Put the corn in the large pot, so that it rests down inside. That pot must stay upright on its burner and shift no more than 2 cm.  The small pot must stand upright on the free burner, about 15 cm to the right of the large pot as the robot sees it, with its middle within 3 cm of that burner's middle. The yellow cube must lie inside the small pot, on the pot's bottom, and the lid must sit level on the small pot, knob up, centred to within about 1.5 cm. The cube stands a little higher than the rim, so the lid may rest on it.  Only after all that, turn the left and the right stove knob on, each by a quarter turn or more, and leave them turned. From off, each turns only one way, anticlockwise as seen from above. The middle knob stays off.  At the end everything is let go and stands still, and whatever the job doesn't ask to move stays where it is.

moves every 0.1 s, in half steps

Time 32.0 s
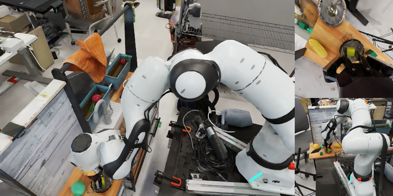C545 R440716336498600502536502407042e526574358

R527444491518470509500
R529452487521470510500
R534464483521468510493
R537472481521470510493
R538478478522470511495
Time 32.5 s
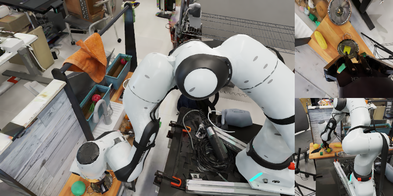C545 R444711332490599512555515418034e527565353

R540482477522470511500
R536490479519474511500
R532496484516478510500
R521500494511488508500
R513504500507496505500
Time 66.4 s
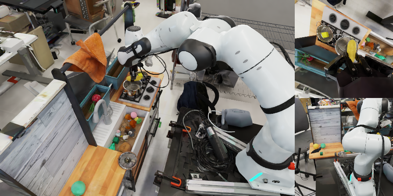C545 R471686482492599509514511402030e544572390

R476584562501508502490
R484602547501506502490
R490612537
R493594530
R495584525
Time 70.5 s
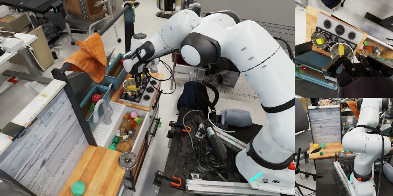C545 R480691475492599511511512401040e545565388

R547474456499500503495
R541476461
R535476467
R528476472
R523478475
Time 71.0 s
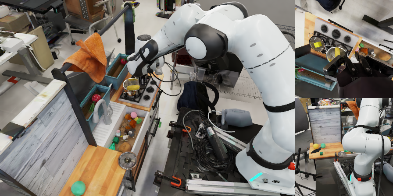C545 R486690469493599511511511401038e546558385

R520478478
R519480479
R517480480
R512482485
R509482491
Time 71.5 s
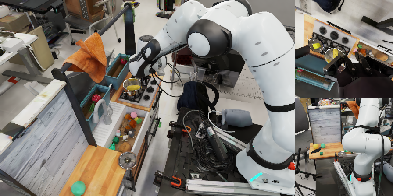C545 R489689466493599511511511401038e547555384

R506484495
R504484498
R502484499
R502484499
R502486499
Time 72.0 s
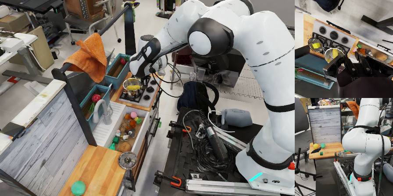C545 R489688466492599510511511401038e548553383

R502490499
R503496501
hold
hold
R502502504
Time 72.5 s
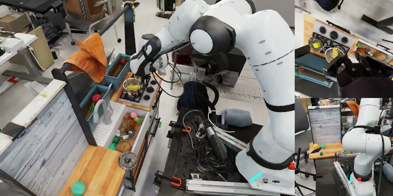C545 R489687465491599510510511401038e548552383

hold
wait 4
R496514488498498501500e499506503
R490546454496494502500e497510508
R479588398493490504500e497518513
R465626331489484510500e497528520
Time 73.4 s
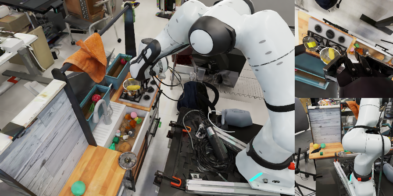C545 R487693457490599508513510401038e548553383

R454644270488476515500e499534530
R468606323490482512500e505528527
R459584294487480518500e509526531
R445554261482480527500e515522533
R430524210479478538500e519520537
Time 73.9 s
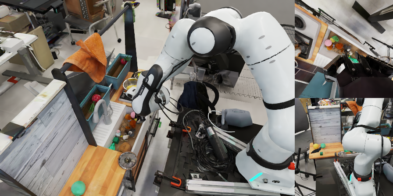C545 R479713414479598498527504404038e546558385

R446506281483484529500e518516531
R448478284482484531500e520514530
R448452302482486534500e524512533
R449434308481490537500e526512534
R457438351482494530500e523510531
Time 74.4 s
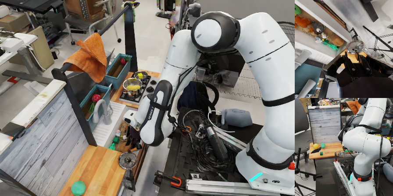C545 R470709371462591485538501408038e547560388

R473456417488496520500e519508524
R481474472493500513500
R484484499496502509500
R481486503495504507500
R479486499495504507500
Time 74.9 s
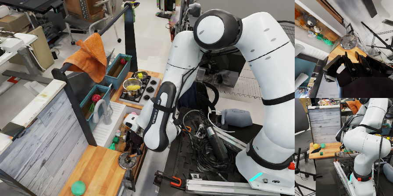C545 R470706365458589483540501408038e549560389

R478486496495502507500
R481490494494502505500
R487494496
R491498500
R494502501
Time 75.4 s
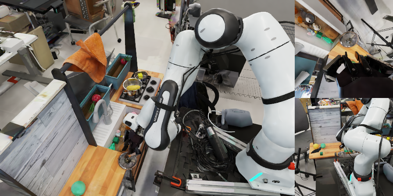C545 R468705365456587481539500408038e550561391

R494502501
R496502500
hold
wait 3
R502524499
R502544499
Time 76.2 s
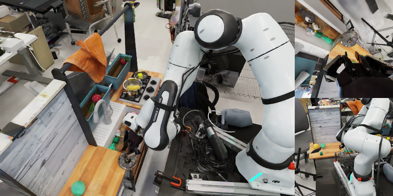C545 R467705364455587480539499408038e550562392

R501558502
R501562506
R499550507
R497542508507498501500
R497534508507498501500
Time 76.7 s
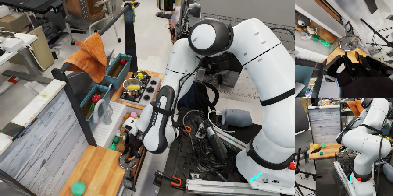C545 R468713364456587479538496408038e548569394

R497530508507498501500
R498528510507498501500
R499526512508498503500
R501526511508496503500
R500526509507496501500
